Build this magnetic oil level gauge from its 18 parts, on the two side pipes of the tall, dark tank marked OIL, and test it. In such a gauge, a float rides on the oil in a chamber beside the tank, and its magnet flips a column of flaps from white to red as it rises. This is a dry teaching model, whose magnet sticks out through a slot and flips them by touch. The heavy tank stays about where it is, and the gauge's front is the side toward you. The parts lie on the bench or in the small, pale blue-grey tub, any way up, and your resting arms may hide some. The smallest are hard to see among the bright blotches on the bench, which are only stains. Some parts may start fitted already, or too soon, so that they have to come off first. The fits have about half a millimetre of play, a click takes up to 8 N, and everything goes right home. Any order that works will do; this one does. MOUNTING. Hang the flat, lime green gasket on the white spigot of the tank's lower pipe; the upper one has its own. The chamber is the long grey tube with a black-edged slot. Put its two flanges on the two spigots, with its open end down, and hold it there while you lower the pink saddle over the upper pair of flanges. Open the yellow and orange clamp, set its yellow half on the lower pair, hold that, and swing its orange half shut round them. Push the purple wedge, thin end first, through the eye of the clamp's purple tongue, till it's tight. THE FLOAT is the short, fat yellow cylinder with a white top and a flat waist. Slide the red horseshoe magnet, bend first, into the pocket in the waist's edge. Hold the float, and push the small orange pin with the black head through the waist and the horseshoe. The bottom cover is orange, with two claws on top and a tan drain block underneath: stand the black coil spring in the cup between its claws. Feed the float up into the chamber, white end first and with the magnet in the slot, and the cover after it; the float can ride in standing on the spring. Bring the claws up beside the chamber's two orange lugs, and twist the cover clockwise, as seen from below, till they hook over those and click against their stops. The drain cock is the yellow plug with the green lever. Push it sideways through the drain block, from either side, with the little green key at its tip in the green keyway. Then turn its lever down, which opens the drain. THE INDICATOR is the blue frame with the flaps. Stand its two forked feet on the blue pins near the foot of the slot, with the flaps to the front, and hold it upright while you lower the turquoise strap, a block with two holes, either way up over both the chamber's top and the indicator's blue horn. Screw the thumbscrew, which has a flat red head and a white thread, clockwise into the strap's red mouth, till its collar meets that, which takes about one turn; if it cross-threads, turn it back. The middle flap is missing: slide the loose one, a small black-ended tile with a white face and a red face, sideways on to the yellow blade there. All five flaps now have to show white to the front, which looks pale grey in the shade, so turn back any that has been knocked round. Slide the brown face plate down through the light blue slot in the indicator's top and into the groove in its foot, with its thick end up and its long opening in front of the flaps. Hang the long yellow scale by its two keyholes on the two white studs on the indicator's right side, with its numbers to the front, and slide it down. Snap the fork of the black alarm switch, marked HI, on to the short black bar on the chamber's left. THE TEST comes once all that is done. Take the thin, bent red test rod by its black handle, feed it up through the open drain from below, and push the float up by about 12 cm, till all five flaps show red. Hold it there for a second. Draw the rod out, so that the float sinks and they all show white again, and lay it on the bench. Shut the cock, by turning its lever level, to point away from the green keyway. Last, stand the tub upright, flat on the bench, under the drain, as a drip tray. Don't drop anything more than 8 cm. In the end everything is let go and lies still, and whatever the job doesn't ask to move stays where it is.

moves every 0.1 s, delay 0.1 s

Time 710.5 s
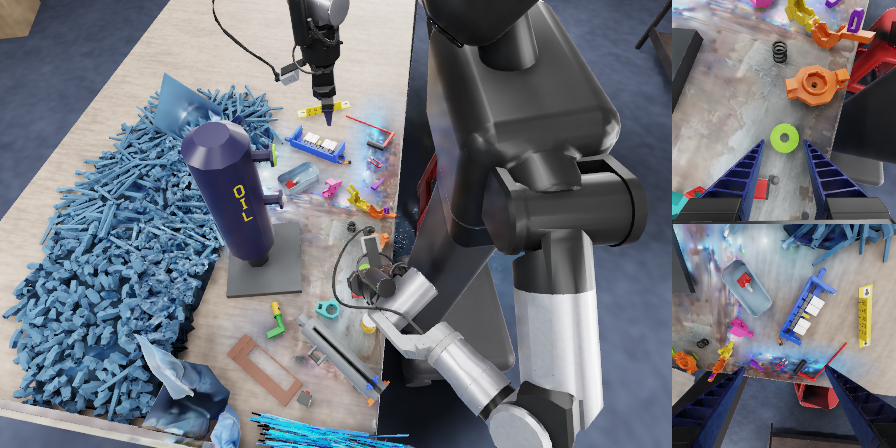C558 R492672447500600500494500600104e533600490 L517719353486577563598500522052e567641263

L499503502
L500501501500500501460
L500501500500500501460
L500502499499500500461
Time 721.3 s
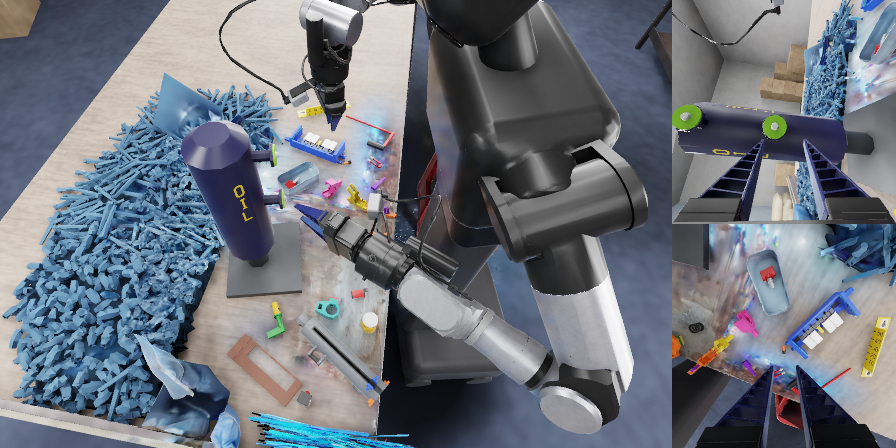C558 R494683439493600496462501592026e535605490 L479658357424506564519597513052e588646274

R509521483498490501500 L506510488505503491500
R508526481499487503500 L508513485507503489500
R510524481498489502500 L507513485506503490500
R510525482498488501500 L508514482506503489500
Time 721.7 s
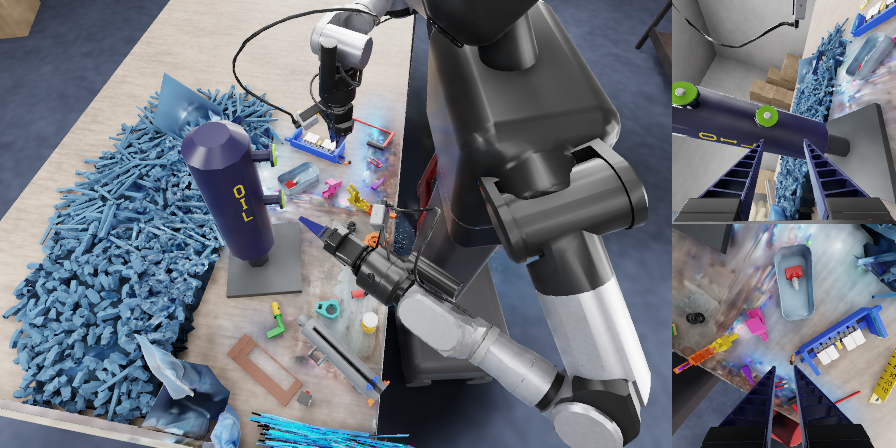C558 R497691433491599493449501586025e534612488 L482661353427509568531593520052e587641267

R508528482498486502500 L509516477507503487500
R509523485498490501500 L507514481505501490500
R507522488499490501500 L508515479505501489500
R504525488499486502500 L511518474507502485500
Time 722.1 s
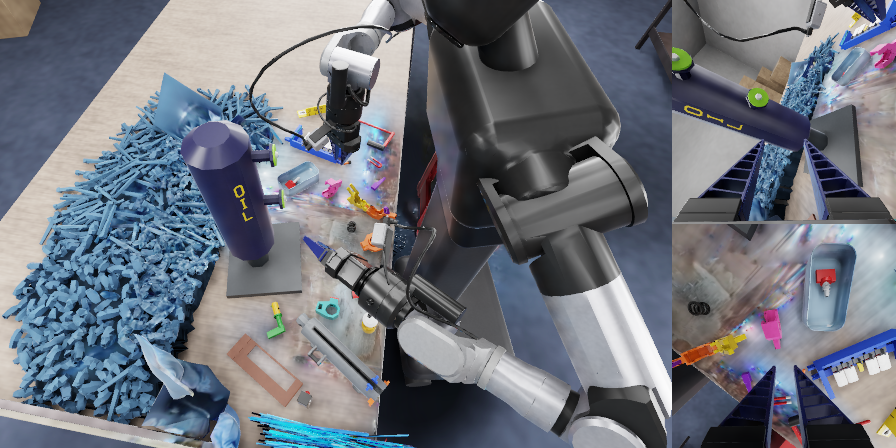C558 R499700426489599489435501576025e535619487 L486666345432514572546584528052e587633261

R505519491499490501500 L507516478503501490500
R503516496499495500500 L507514478504501490500
R500517496499496500500 L510516474507501486500
R501514497 L507516476503500489500
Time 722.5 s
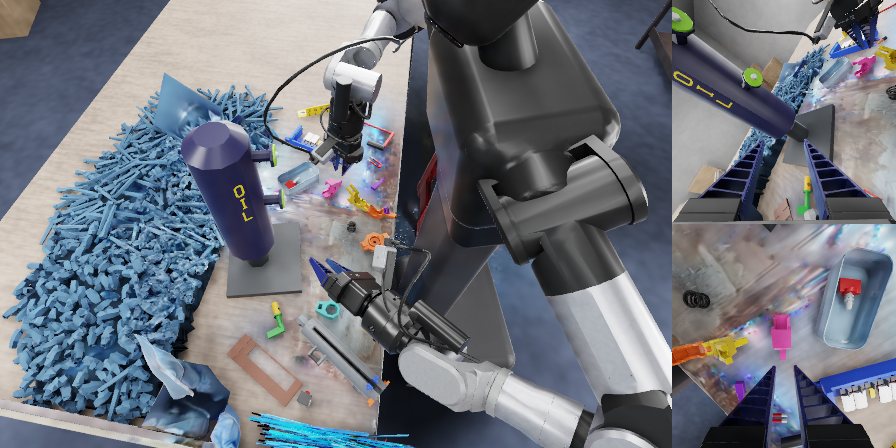C558 R499708423488598486426500567025e536623485 L489672336436519575561572534052e585624256

R501506498 L507515477503500489500
R501502499 L509516473506500486500
L508516476504500489500
L508515476503500489500
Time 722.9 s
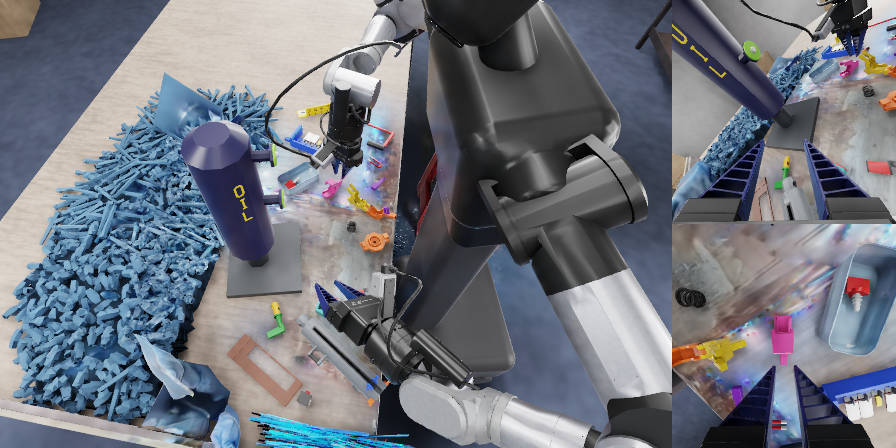C558 R500710423489598486425501566025e536625484 L493678326440524577573557538052e582616251

L509516472505499485500
L507514477503499489500
L507514477503499489500
L509516472505498484500
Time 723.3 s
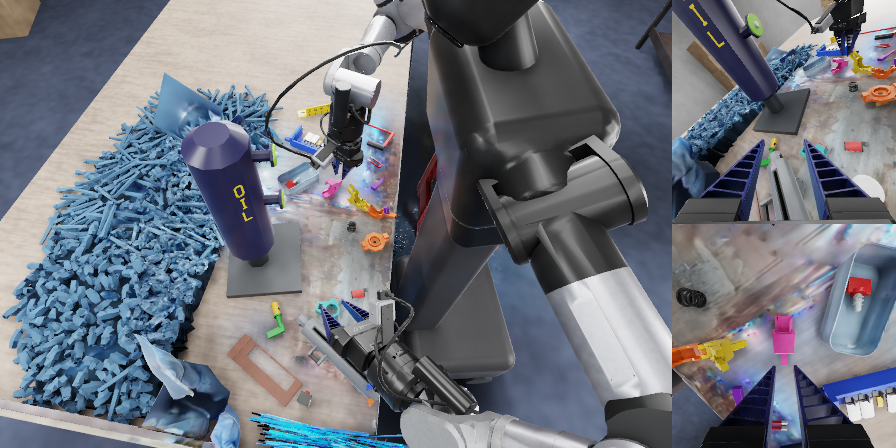C558 R500710423489598486425501566025e536625484 L497684316445530578582539543052e577611249

L506513477503499489500
L506512478503498489500
L508515473504497484500
L508517469504497482500
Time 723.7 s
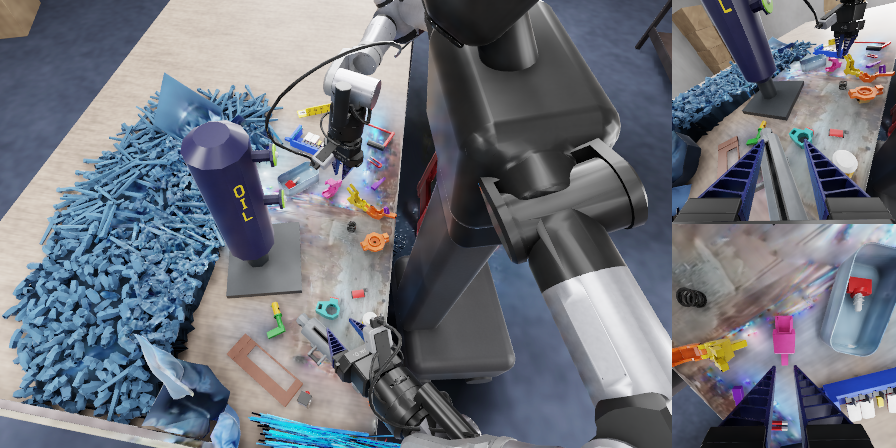C558 R500711423489598486425501566025e536625484 L500690306449536579586517548052e573608248

L508516471504497482500
L507515473504496482500
L506513475503495482500
L503507485501497490500
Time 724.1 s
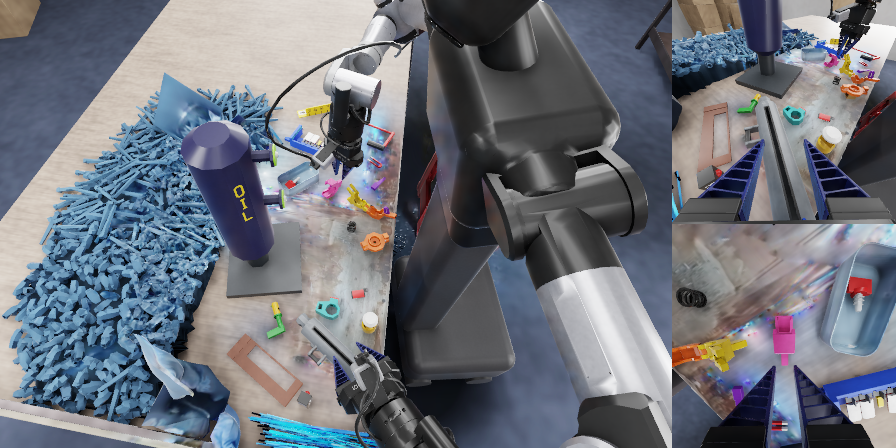C558 R500711423489598486425501566025e536625484 L503696295456543579584490553052e568607247

L502505488501497490500
L504507487503496486500
L502505488501497490500
L502504490501496489500
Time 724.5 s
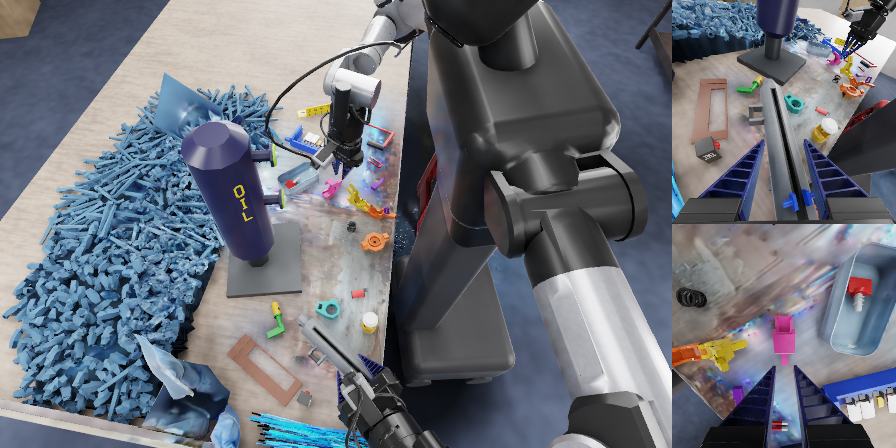C558 R500711423489598486425501566025e536625484 L504698291459547578580477556052e566606247

L502504490502495486500
L501503493502497491500
L500501495502496489500
L500501496502493484500
